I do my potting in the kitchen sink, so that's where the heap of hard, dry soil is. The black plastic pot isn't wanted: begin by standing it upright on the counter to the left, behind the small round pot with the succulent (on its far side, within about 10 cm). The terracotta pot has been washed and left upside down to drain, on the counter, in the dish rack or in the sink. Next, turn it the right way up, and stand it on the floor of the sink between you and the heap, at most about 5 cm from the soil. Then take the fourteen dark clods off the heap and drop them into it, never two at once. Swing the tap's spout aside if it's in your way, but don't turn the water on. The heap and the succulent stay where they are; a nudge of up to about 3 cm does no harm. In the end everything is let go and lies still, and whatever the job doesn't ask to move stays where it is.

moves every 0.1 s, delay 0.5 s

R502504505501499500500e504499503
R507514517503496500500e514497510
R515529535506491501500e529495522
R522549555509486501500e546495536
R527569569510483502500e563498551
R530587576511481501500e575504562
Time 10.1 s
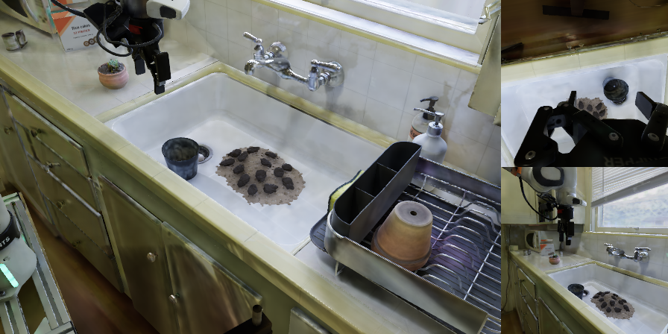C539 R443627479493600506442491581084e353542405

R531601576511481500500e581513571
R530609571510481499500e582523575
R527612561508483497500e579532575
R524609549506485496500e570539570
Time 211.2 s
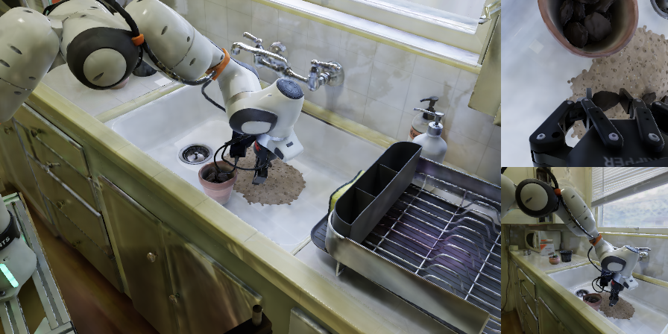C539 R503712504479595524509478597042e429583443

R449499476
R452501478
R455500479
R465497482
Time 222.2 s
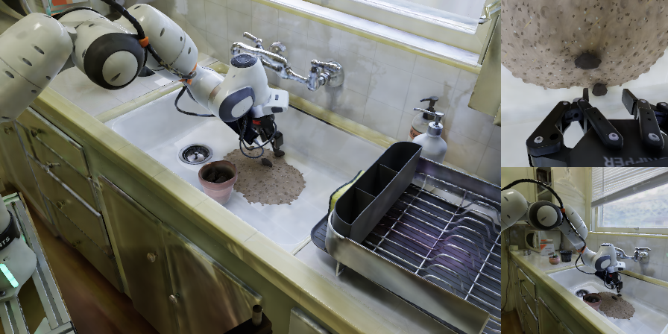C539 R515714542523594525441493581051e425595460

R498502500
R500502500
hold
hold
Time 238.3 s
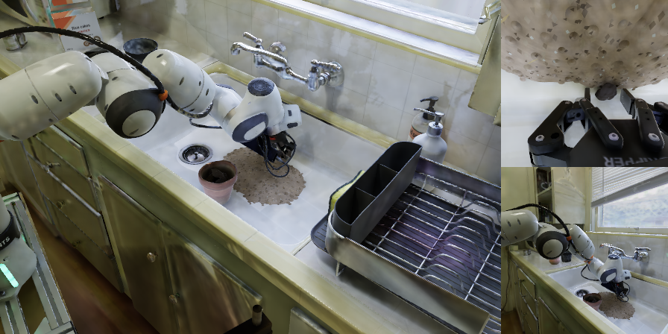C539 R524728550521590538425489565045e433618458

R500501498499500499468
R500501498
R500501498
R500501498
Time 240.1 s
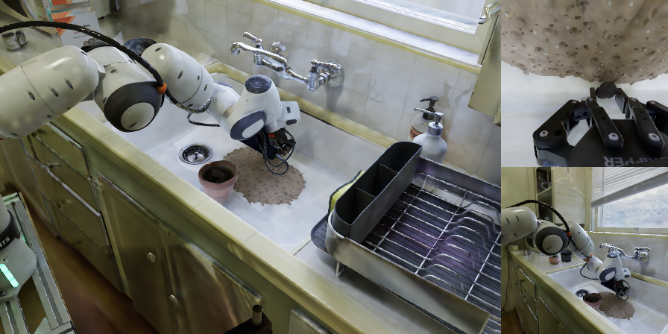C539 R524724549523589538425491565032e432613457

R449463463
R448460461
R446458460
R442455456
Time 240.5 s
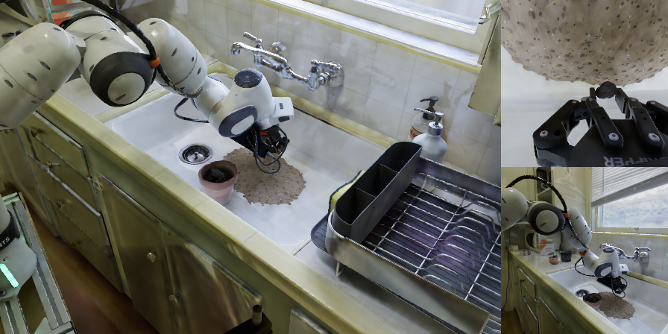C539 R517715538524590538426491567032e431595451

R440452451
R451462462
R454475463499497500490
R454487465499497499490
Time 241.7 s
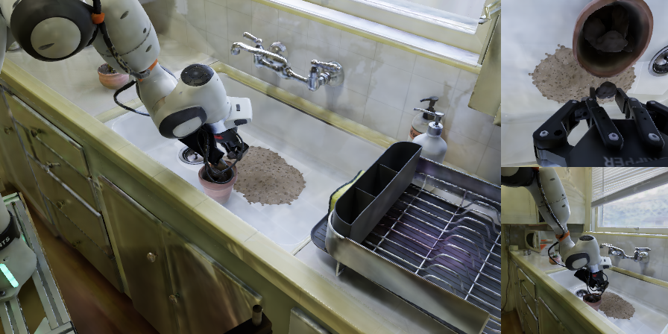C539 R487698507521590538427489567032e418563429

R479490490500497498490
R481491490500497498490
R483491491500497498490
R483491493500497498490
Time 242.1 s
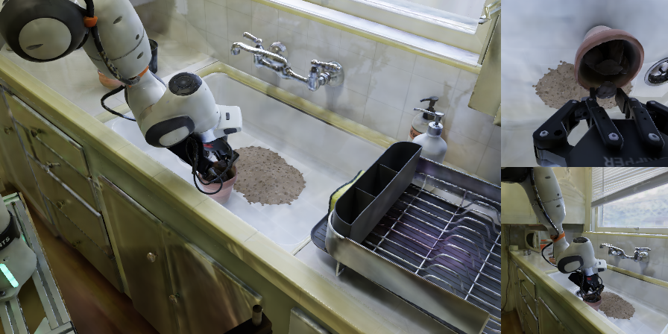C539 R482699501521590538427488567032e417561425

R484490493500497498490
R485490495499497498490
R487489496499497498515
R488489498499497497515
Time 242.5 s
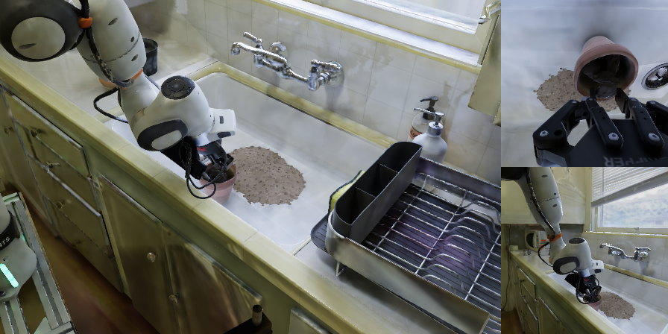C539 R478699498521590538427488568032e416560423

R490489499500497497515
R490489500500497498509
R491490501500497498500
R491490501500497498500
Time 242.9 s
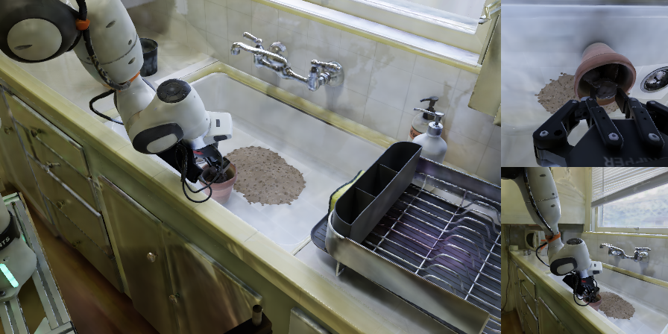C539 R476700496520590538427488568032e415559422

R492491500499497498500
R494493499
R497496499
hold
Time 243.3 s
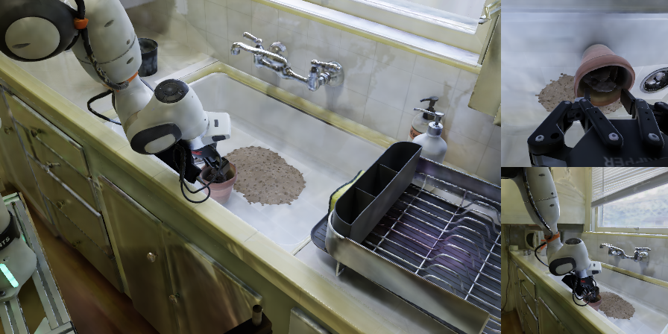C539 R476699495521590538427488568047e414558421

hold
R501502501
R501502501
R501502501
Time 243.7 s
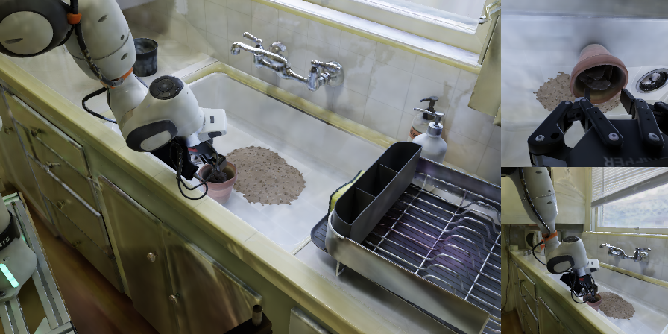C539 R474697495521590538426490566047e412557421

R501502501
R501502502
R501502502
R501502502
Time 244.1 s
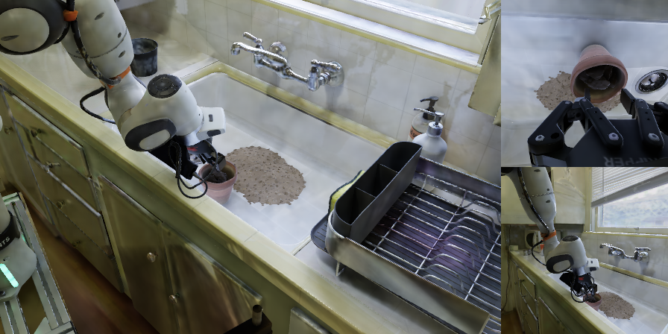C539 R473697495522590538425491565047e411556421

R501502502
R499478499501501501538
R497456497501500501538
R496456494500500500536
R495452487497500499527
R491462484495500499518
R488463485496500500510
R488466484495501500500
R491478485495501500500
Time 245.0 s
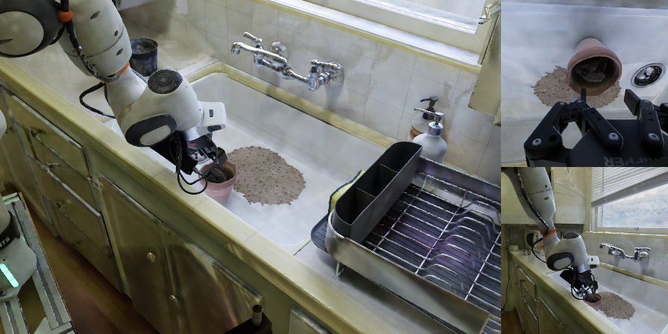C539 R474691497521589541425487565062e409555417

R493492487495501500500
R495502491496502501500
R495504495497501501500
R497503497
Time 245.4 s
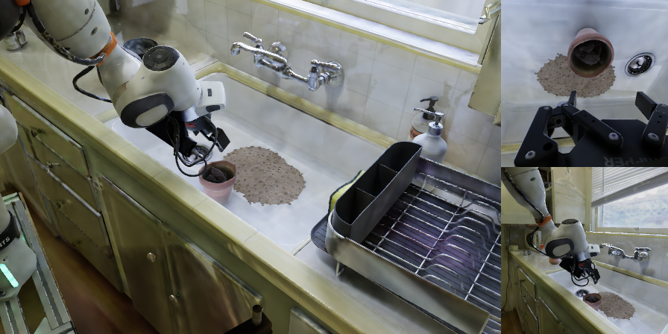C539 R473675496521588542424487564084e399549410

R498502497
R499501497
R500501498
hold
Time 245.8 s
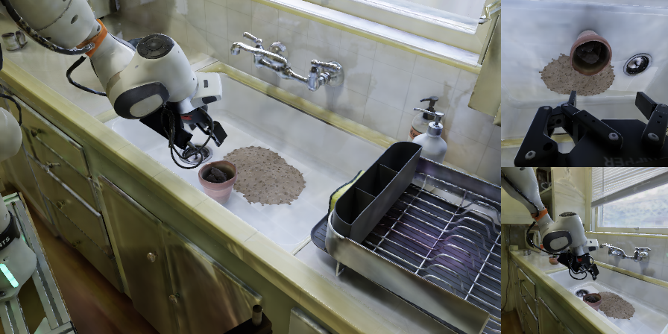C539 R472672493521589540425489565084e393546409

hold
hold
hold
hold
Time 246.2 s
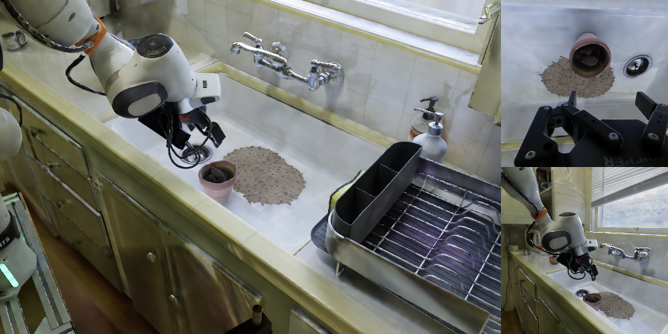C539 R471673493521590539425489566084e392546410

hold
hold
hold
hold
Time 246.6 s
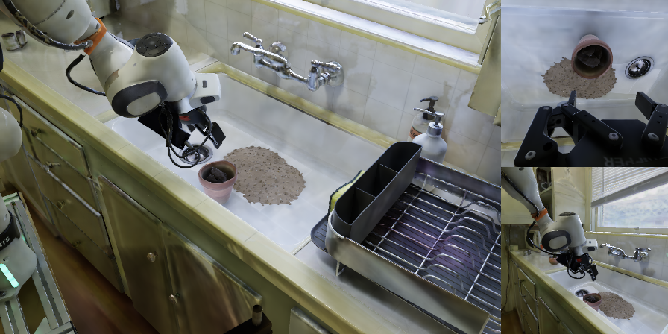C539 R471673492521590537425490566084e391545411

hold
hold
hold
hold
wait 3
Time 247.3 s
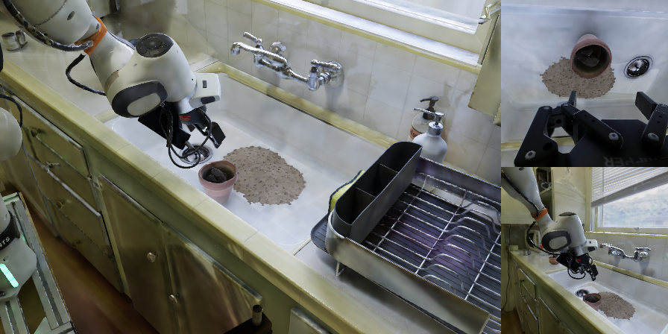C539 R471673493521590538425490565084e392546410

done
